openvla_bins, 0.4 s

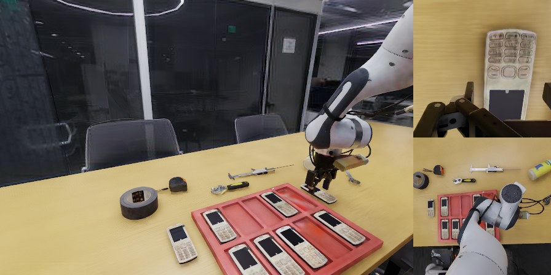R 447 215 803, -1 95 31, -90 13 -42, 79. Camera 473, 0 -95 -31

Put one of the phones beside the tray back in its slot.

128 128 128 128 128 128 239
